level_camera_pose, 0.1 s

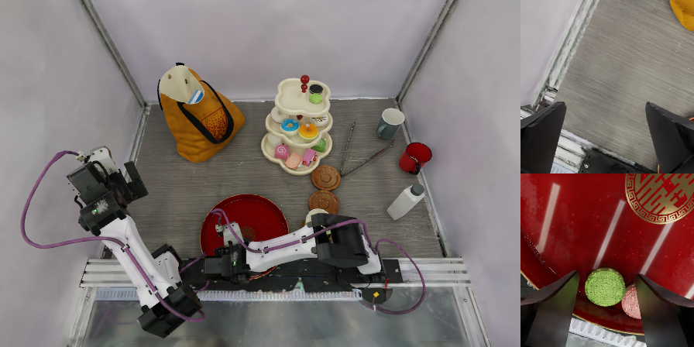R -108 936 208, -19 87 46, 93 1 36, 59. L -422 716 366, -32 65 69, 91 1 42, 86. Camera 963, -4 86 50, 100 4 0
R473734302481587546593501536059 L395679341468565569591501542086

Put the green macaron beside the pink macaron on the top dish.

R473736302481587546593500538058 L395679341467565569591501542086
